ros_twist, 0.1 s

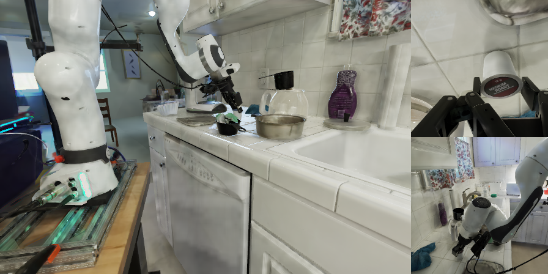R 547 327 48, 46 11 -88, -22 98 0, 47. Camera 270 -621 197, 12 95 -27, 99 -14 -3

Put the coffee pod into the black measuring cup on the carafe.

twist: {linear: {x: 0.008, y: -0.016, z: 0.211}, angular: {x: 0.06, y: -0.23, z: 0.24}}
gripper: {position: 0.008}
